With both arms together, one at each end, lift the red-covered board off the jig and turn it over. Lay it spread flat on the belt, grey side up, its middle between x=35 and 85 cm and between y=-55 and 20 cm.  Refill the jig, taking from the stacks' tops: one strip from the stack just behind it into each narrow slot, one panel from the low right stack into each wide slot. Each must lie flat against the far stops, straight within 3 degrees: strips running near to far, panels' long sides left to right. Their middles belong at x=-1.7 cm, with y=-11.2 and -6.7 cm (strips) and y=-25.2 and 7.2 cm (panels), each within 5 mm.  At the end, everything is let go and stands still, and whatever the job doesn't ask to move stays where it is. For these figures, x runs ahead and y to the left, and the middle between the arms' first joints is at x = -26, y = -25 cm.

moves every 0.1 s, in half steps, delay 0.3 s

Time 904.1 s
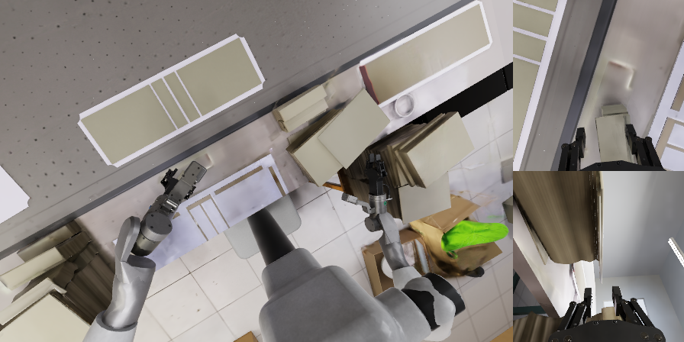C605 R640683233484500599500400500025e652623114 L477682216517595527578504437051e439600127

R500498509 L506496483e499478502
R501498507 L501494489498500504500
R501498507 L502496490497498503500
R501498507 L502496490
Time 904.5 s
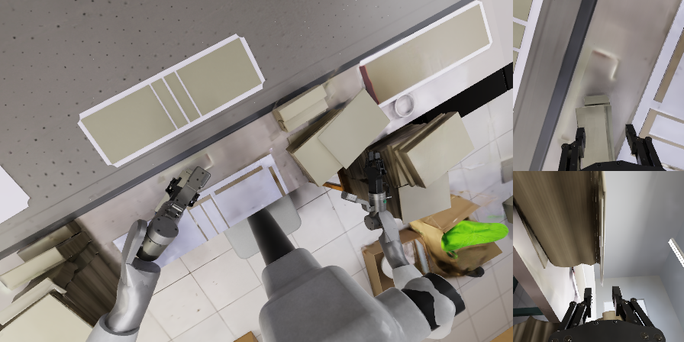C605 R640684235484500599500400500025e652624115 L479683210516596521579500439051e439599127

R501498507 L506496492499500502500
R501498507 L503498488497498503500e499474506
R501498507 L503496495e500468509
R502498505 L497492503
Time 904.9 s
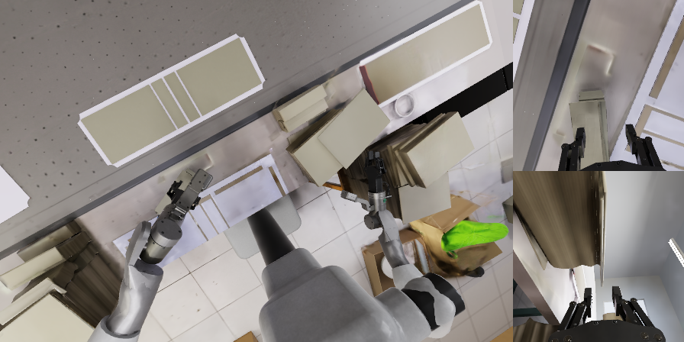C605 R640684235484500599500400500025e652624115 L480683207514597519580500440051e439597127

R503498503 L498494504
R503498503 L500496504
R503496503 L498496504
R501498503 L498496504
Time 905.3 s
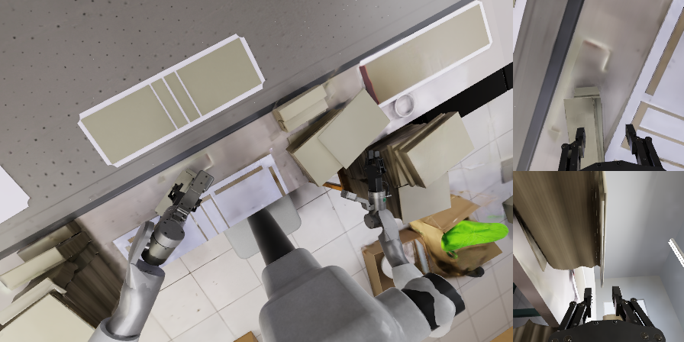C605 R640684236484500599500400500025e652624115 L480683206513598517580500440051e439594128

L498496504
hold
hold
hold
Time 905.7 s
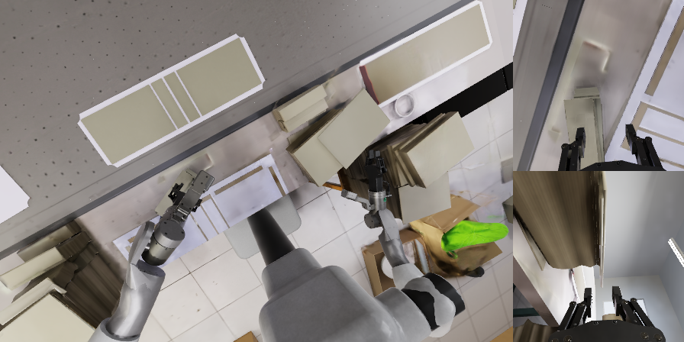C605 R640683236484500599500400500025e653625116 L480683206513598518580500440051e439594128

hold
R495500524500500500491 L501510503
R491498542500500500491 L500520504
R490494535502500501495 L501518503
R492496527 L502514501e502484510
R494500528 L503512499e502480510
R494498528 L498508499
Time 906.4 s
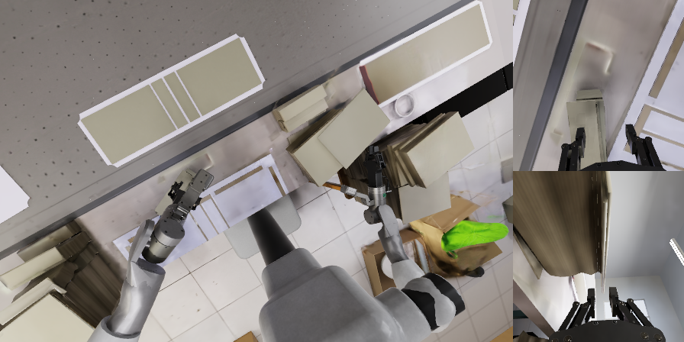C605 R639683241484500599500400500017e653627118 L480684207513597518580500440051e439594128

R496500518 L500506500
R499500513 L500506500
R499502513 L501508498e503482508
R498500514 L501508498e504478511
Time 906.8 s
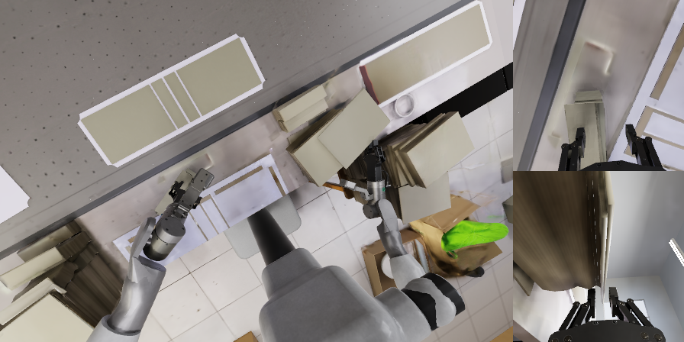C605 R637683246484500599500400500017e653630120 L480686207513597518580500440051e439592130

R497500512 L497504501
R498500510 L498506499
R497502512 L501508498
R498502508 L501506498
